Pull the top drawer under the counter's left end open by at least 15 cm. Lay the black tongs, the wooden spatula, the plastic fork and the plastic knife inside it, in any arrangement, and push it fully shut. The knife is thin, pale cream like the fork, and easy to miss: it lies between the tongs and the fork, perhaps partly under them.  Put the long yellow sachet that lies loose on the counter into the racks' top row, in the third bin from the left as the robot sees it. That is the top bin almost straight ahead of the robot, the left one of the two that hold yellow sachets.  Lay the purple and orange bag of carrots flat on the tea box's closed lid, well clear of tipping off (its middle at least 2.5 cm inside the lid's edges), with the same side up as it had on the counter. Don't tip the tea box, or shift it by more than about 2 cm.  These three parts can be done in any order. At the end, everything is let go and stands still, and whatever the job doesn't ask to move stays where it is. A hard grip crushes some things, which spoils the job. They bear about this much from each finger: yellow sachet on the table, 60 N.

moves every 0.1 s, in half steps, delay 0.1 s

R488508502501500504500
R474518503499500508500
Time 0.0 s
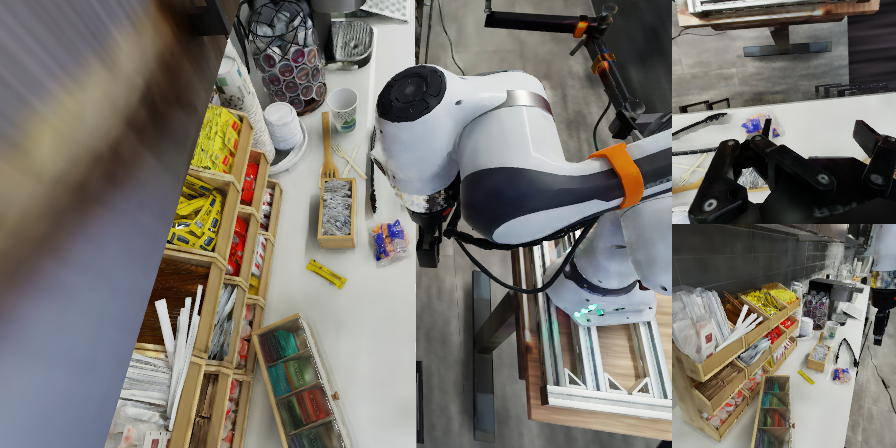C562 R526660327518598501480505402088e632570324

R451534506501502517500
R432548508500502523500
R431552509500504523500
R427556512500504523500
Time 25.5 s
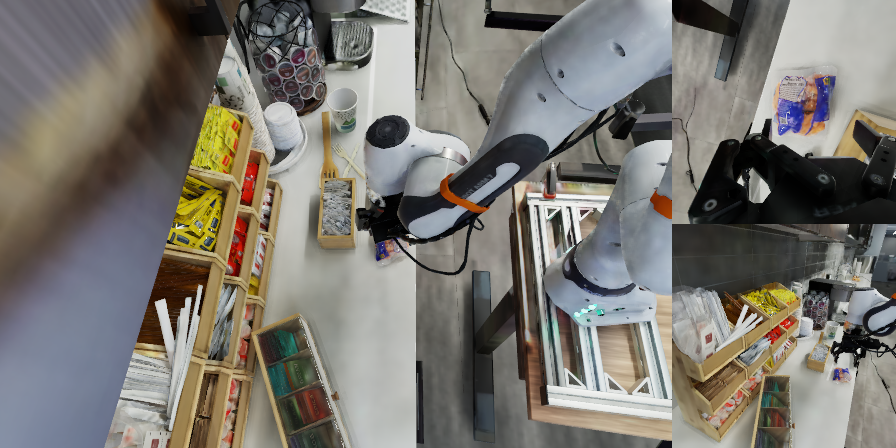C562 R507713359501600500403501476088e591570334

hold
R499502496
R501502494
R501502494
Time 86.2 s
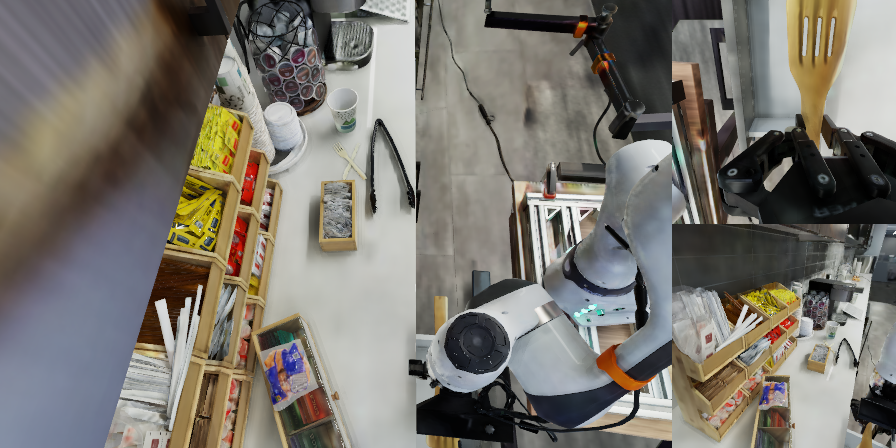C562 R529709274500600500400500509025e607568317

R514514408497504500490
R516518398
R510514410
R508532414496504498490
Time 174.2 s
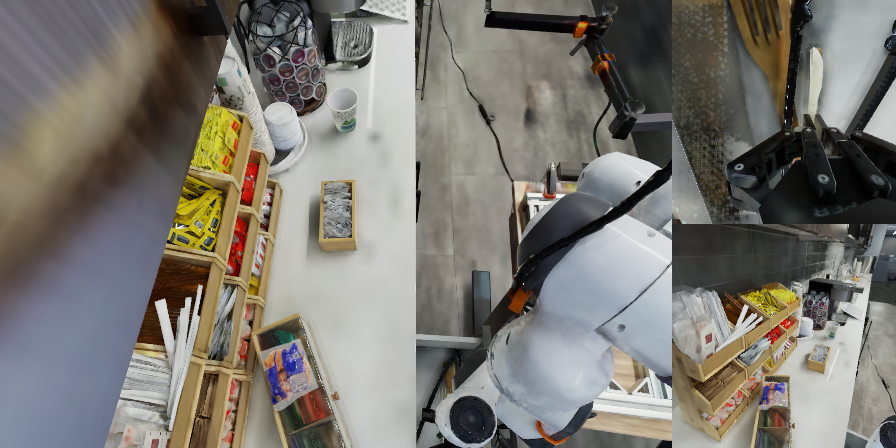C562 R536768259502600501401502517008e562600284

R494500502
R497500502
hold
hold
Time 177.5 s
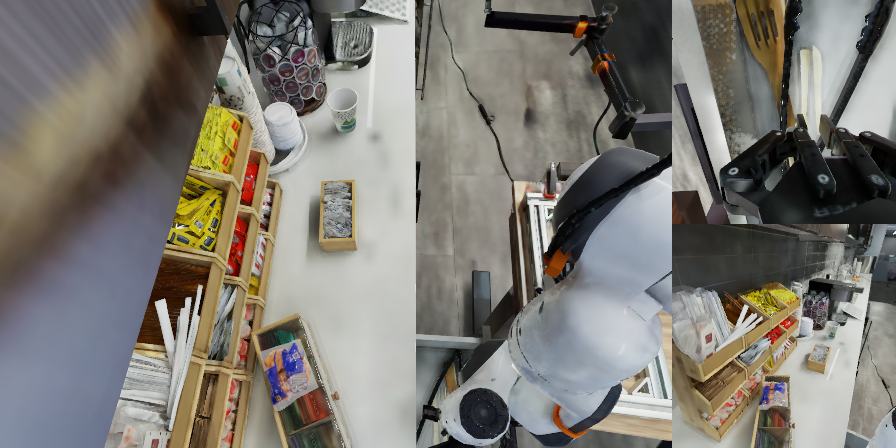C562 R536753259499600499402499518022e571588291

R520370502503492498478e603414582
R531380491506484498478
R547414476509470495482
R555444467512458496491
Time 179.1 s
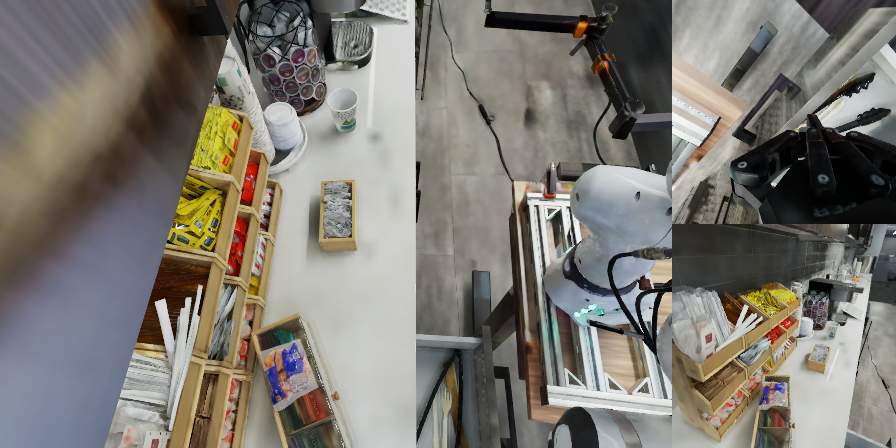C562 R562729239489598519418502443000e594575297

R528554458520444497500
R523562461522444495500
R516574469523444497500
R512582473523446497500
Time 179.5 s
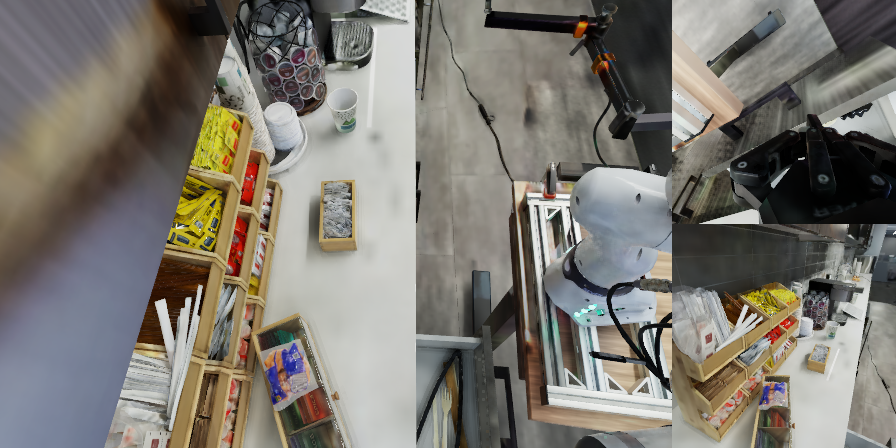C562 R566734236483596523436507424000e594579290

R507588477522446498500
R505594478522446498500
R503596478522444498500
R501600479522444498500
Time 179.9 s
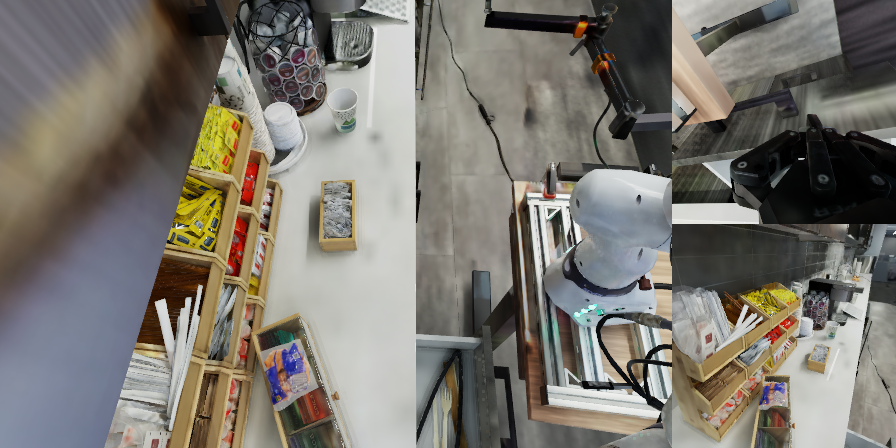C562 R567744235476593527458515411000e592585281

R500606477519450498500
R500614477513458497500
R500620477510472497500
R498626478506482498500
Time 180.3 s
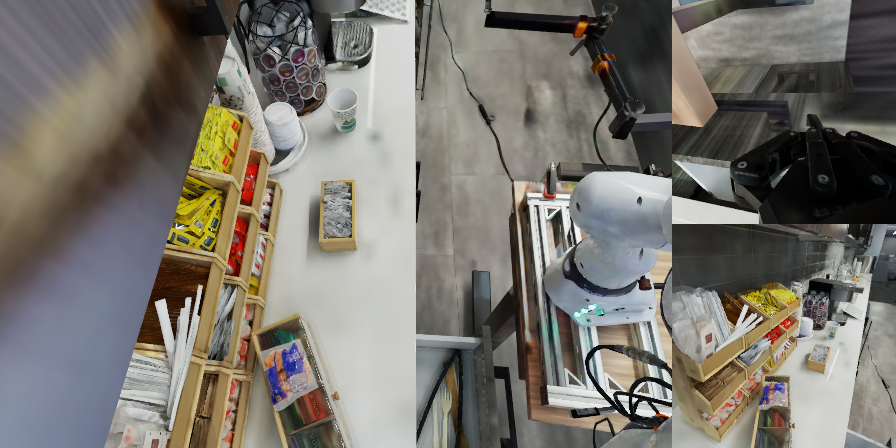C562 R567756235470591528478522405000e591593271

R498606478503490498500
R481588479502494499500
R464572480
R445552482500496503500
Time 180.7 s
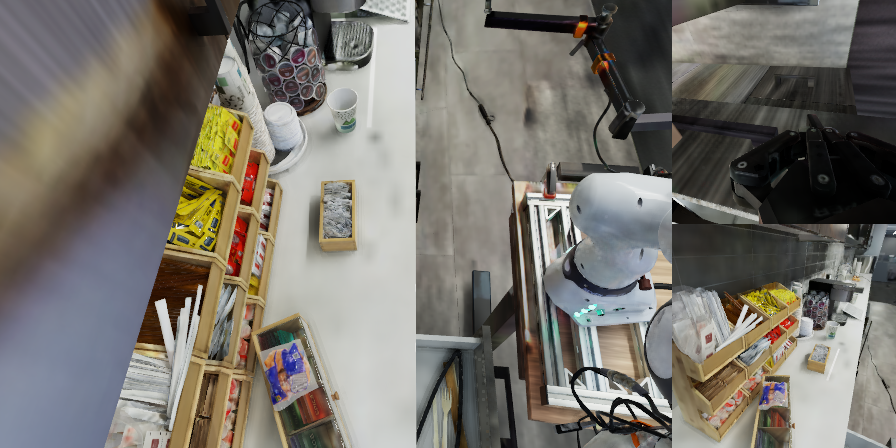C562 R566768235469591529483525405000e590603264

R436540484499496506500
R423532487501496507500
R500500500500500500500
R500500500
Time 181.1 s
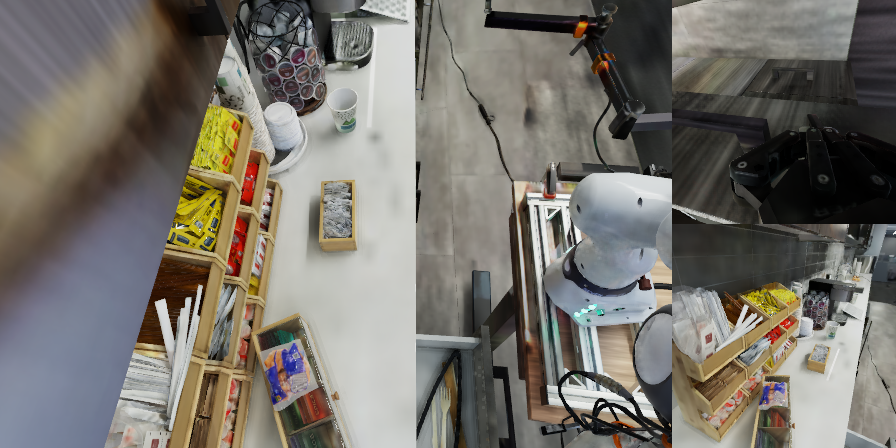C562 R559770235467590529483524405000e589606262

R507500499
R507502499
R507502499
R508502501
R508502501
R500506497
R491508495
R483512491500498500500
R474514490
R450518489501498504500
R427522489502498509500
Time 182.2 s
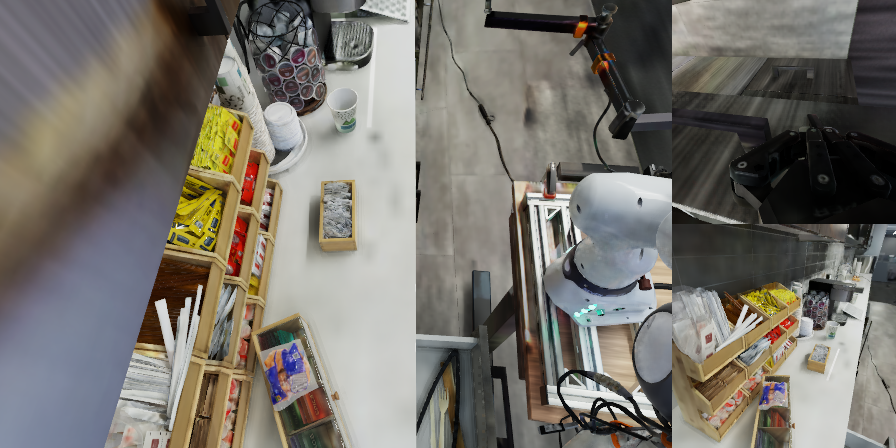C562 R559770235467590529482524405000e589606262

R399526488501498514500
R379528489501496517500
R370532488502496519500
R369534486502498519500
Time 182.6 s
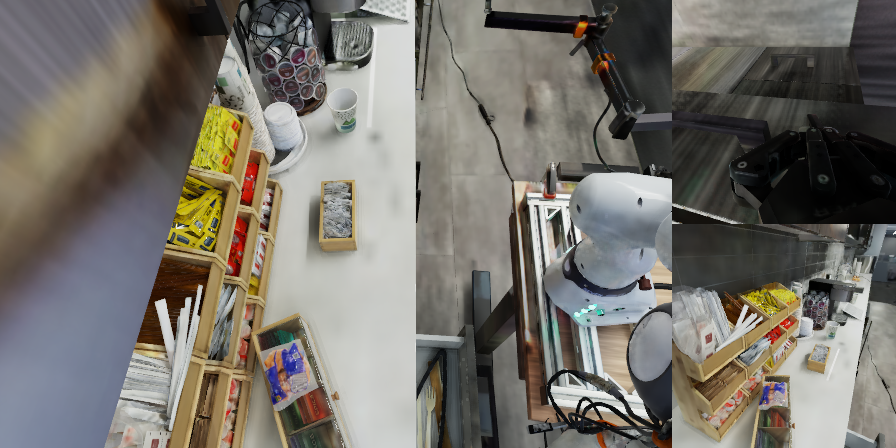C562 R549770236463588529481524405000e587607262

R402532486501498514500
R408530486501498514500
R406528488500496513500
R424526488500496510500
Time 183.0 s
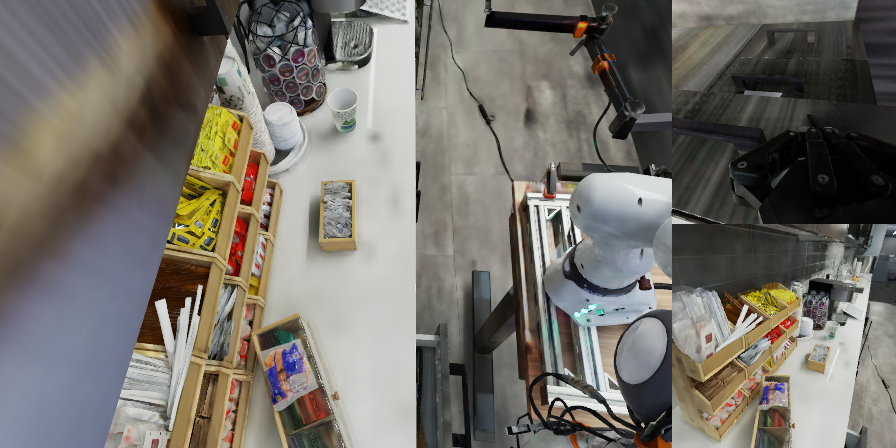C562 R535771236457585530479523405000e585611260

R416526490502496512500
R413526490502498512500
R423526490500498510500
R430526489499498508500
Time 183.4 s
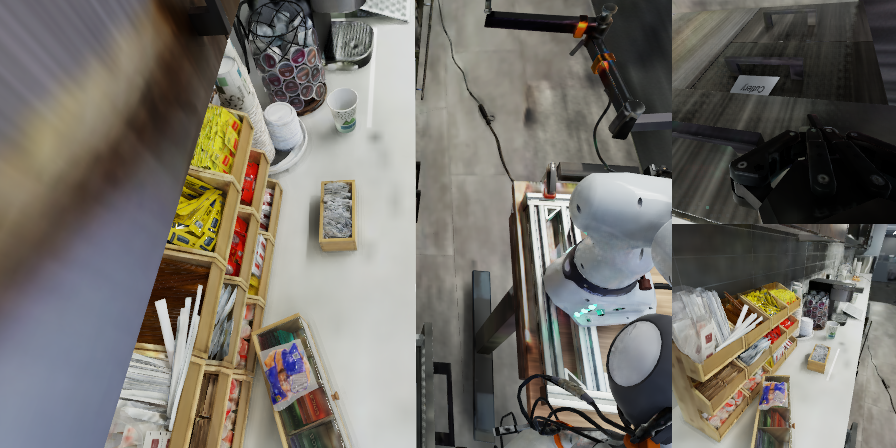C562 R526771237453583530478522405000e584613259

R436524490501496507500
R443524489499496506500
R446524489
R457524488
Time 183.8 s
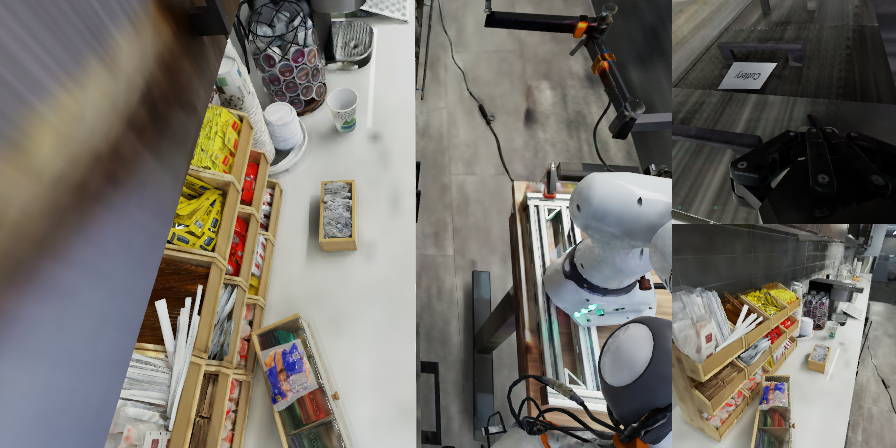C562 R519771237451581530478522405000e583615259

R459524487
R460524488
R460524488
R459522490
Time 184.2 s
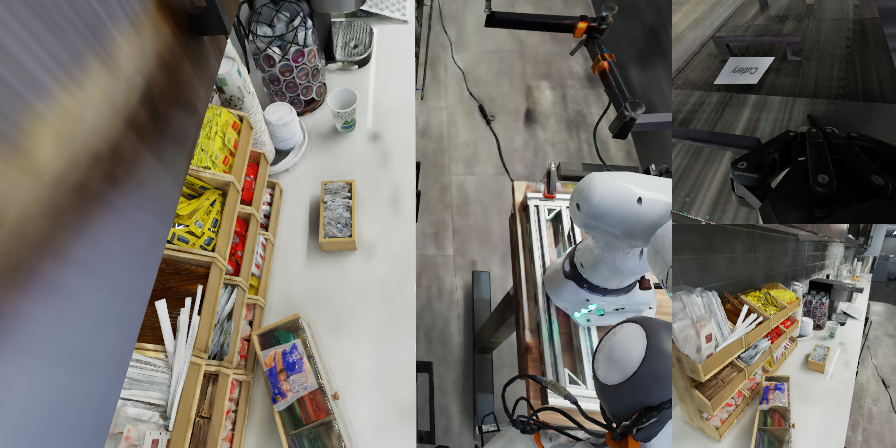C562 R516772237450581530477521405000e581616259

R457522488502494503500
R456522489502494503500
R463522489502494503500
R468522489503494500500
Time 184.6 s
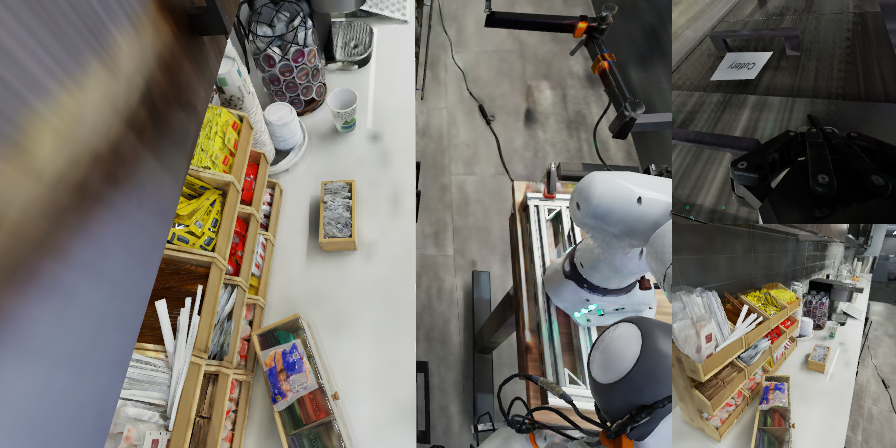C562 R514772237450581530476521405000e580617259

R473522488503494500500
R476522489503494500500
R478520489503492500500
R478520489503492500500
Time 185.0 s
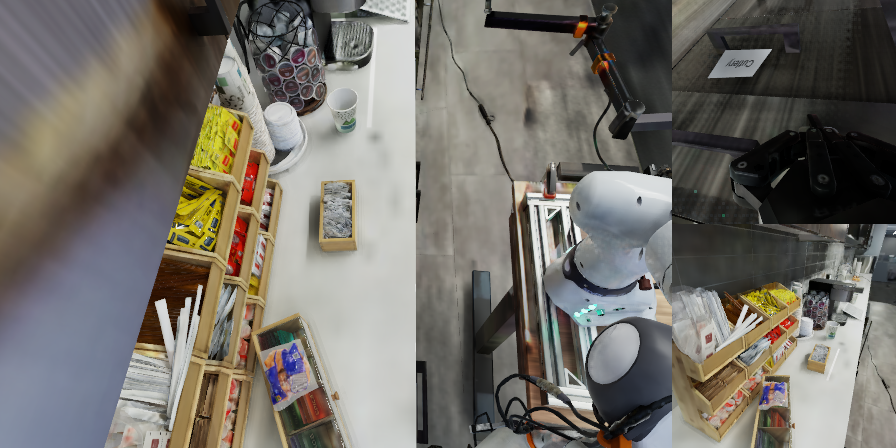C562 R513772237449581530476520405000e580618259

R480518491503494500500
R484514492
R489508496
R496504498
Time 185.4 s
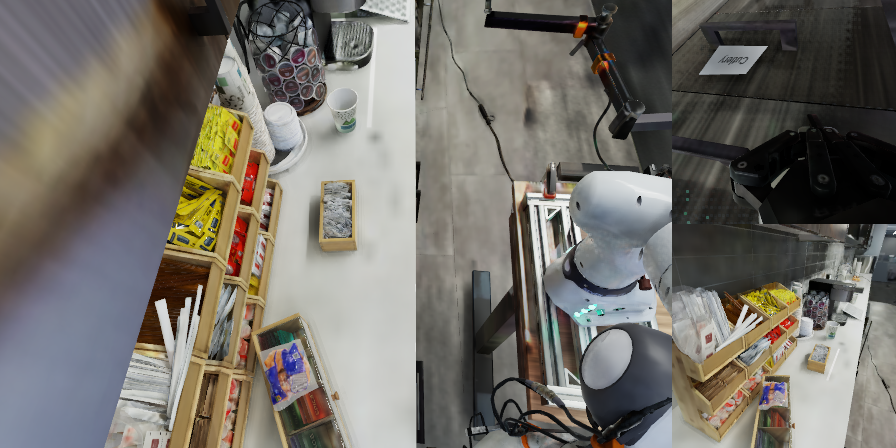C562 R510774236448580530478522405000e579621258

hold
R500496500
R498494501
R498494501
R520490499500500497500
R542486498499500496500
R570476495499500493500
R597466494498502488500
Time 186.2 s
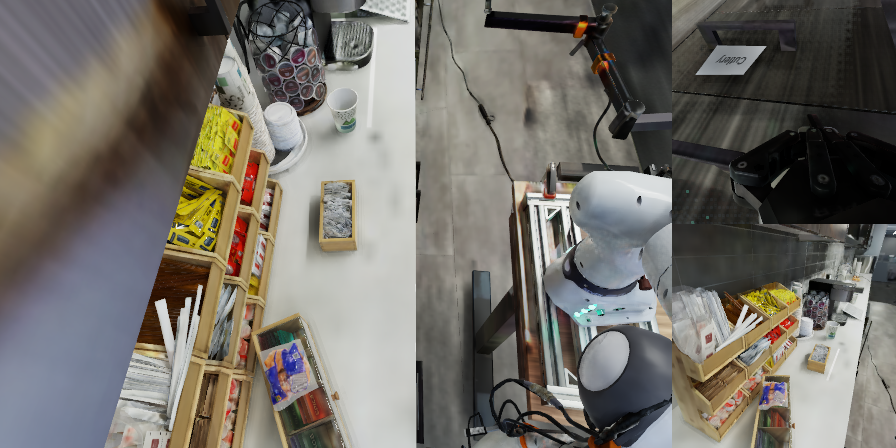C562 R510775235448580530479522405000e580621258

R616434502496500488540
R624402511497500490540
R618364524494500492540
R595384527495502494540
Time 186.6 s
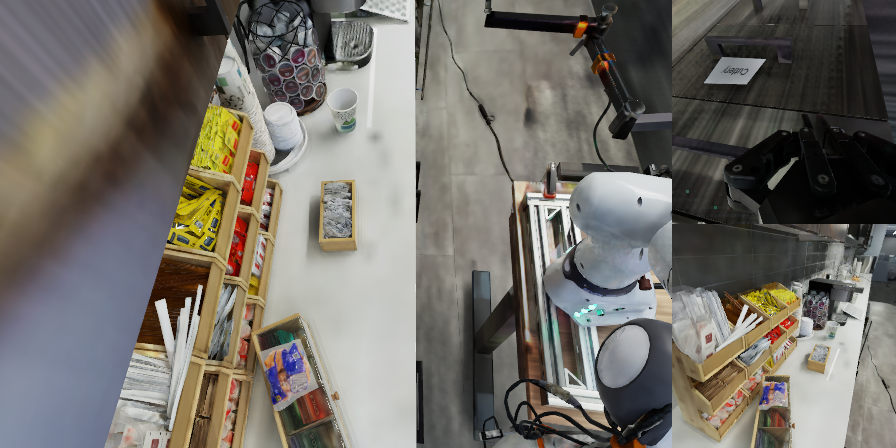C562 R520769232450582527482521404017e583614259

R591370535495502494540
R579358548495502497540
R572340555496502498540
R562372553499502498540
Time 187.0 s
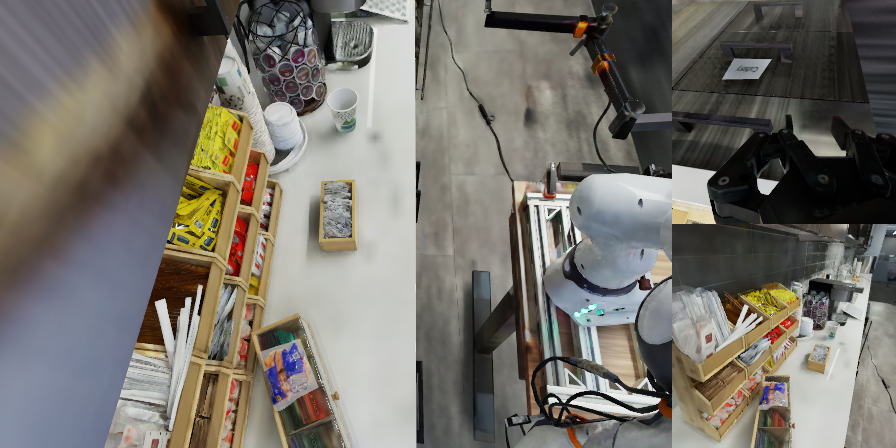C562 R527753232452584523483516403052e588599267

R547364560498504504532
R538358567497508510523
R526346574497510515514
R518334578495512517505
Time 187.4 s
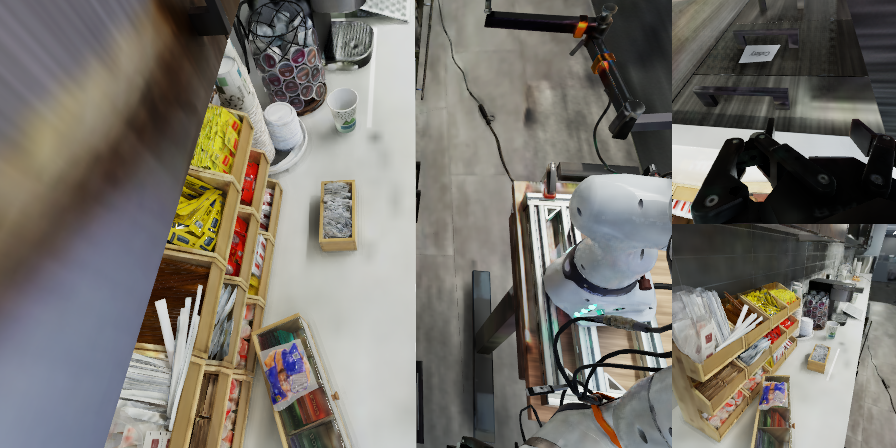C562 R528735236449583522480513403086e591585281

R525374564494510512500
R524376565494510512500
R519374569494512512500
R513360571494512515500
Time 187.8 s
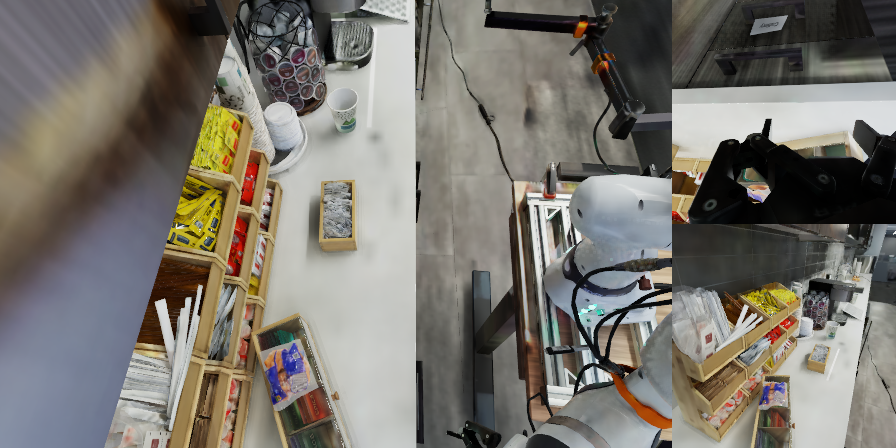C562 R525715242444580522475509404088e595575297

R510348574492512516500
R515358570492510516500
R518374568493508513500
R525412557496504508500
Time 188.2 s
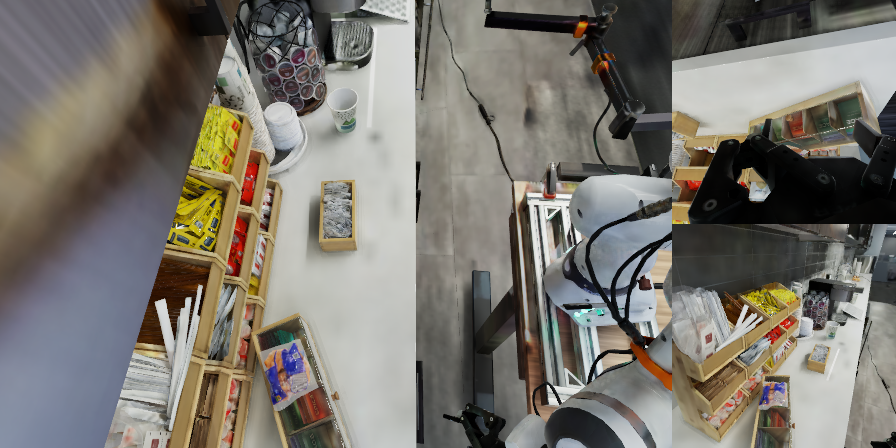C562 R521695249438575524467503406088e599569315

R529442546498502504500
R530472535
R530492528
R529502523
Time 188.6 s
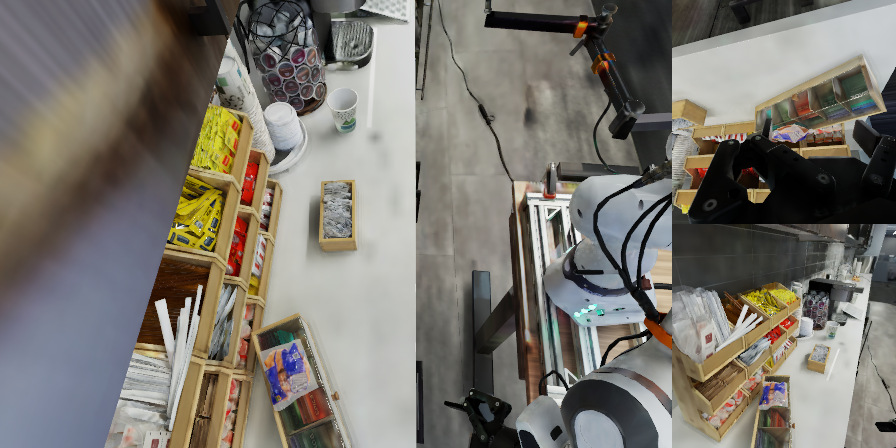C562 R520685252436574523465499406088e602567326

R527504522
R527504522
R526502520
R525500516
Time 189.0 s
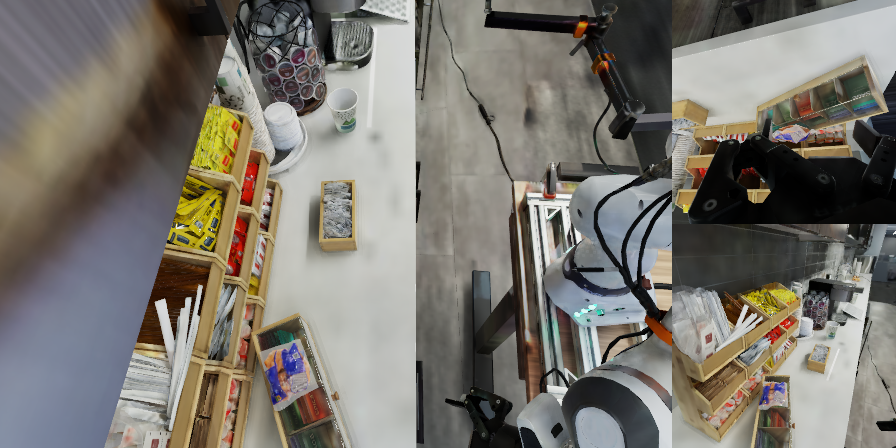C562 R521685254436574523465500406088e602567327

R520498509
R514496504
R508498501
hold
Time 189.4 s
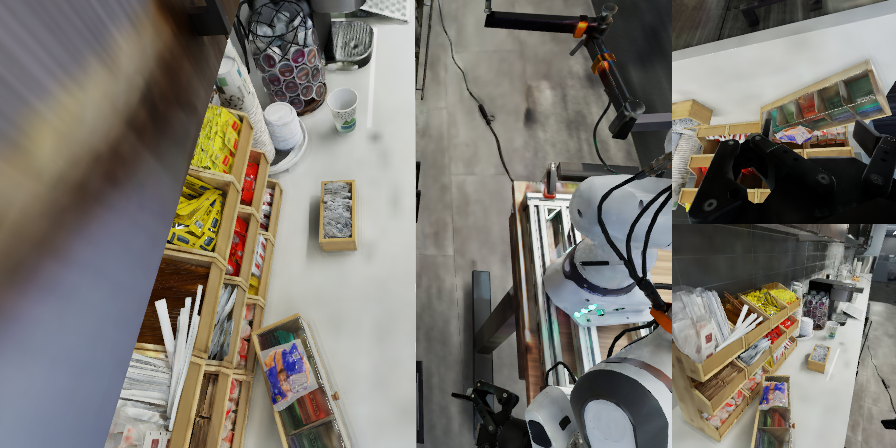C562 R524685256436574523466500406088e603567330

hold
R498502497
R498502497
R498502497
R498502497
R498502497
R498502497
R498502497
R498502497
R498502497
R498502497
R498502497
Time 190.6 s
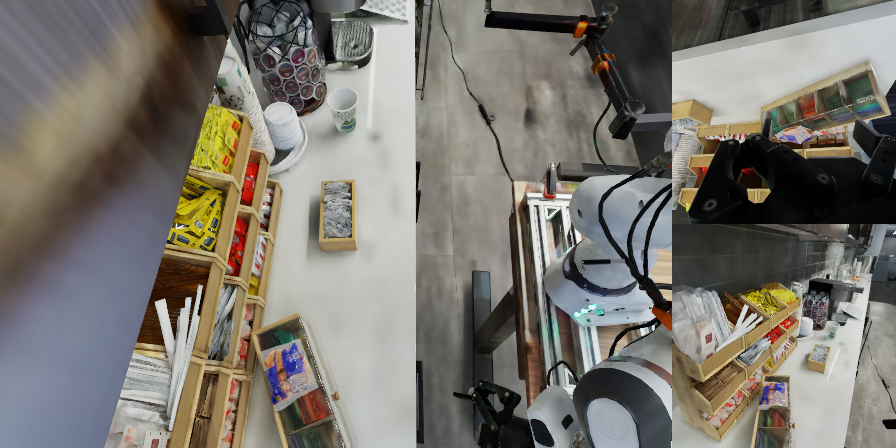C562 R524685256436574523466500406088e603567330

hold
hold
hold
hold
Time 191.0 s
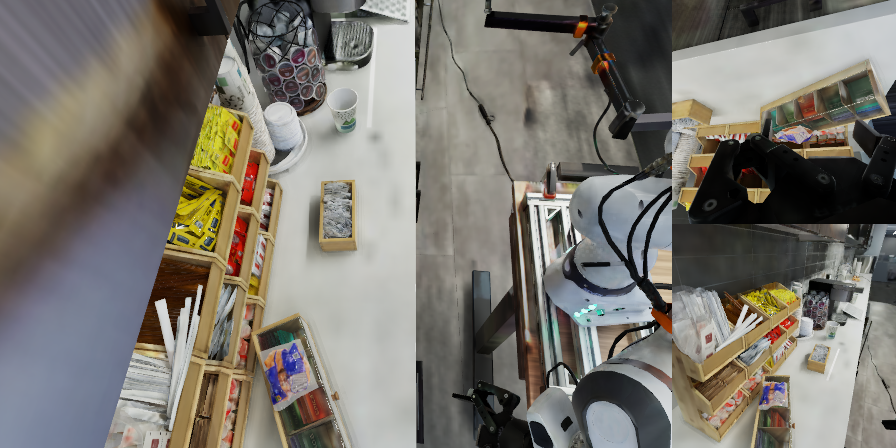C562 R524685255436573524466501406088e603567329

hold
hold
hold
hold
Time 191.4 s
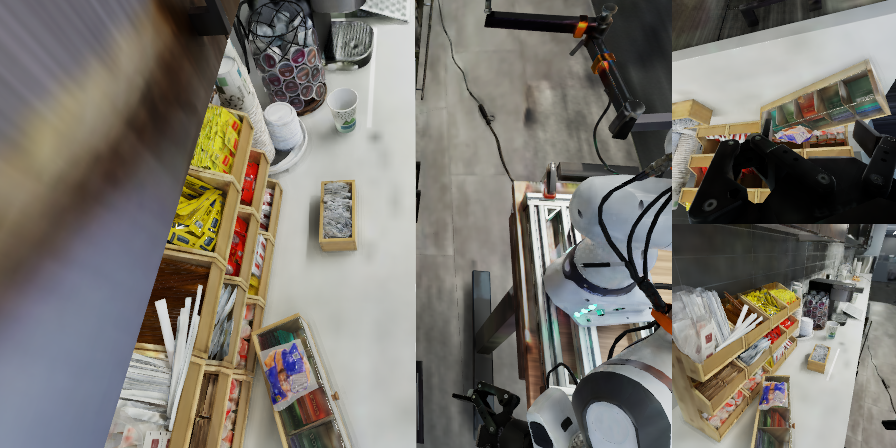C562 R524685255436573524466500406088e603567329

hold
hold
hold
hold
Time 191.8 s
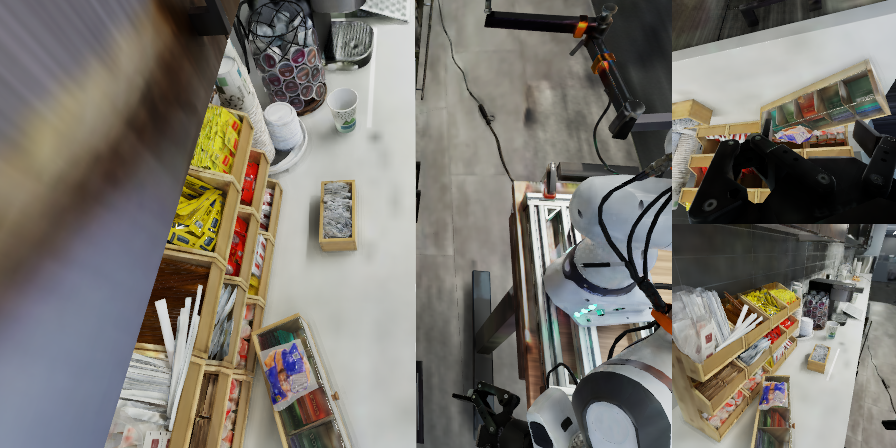C562 R524685255436573524466500406088e603567329

hold
hold
hold
hold
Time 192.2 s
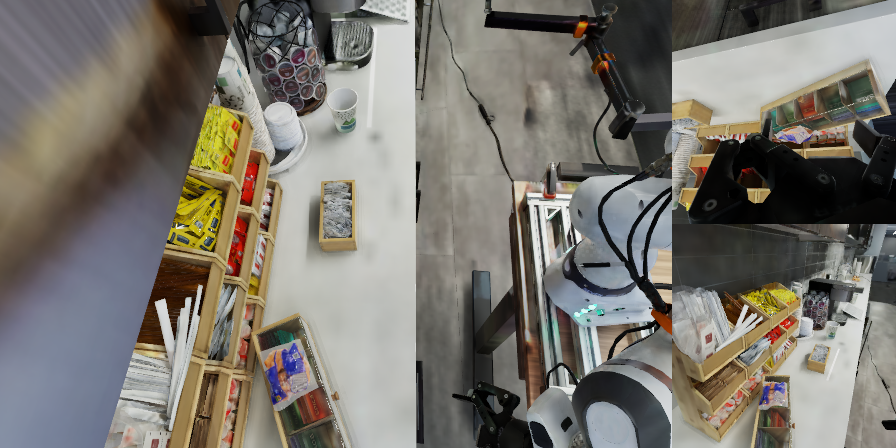C562 R524685255436573524466500406088e603567329

done
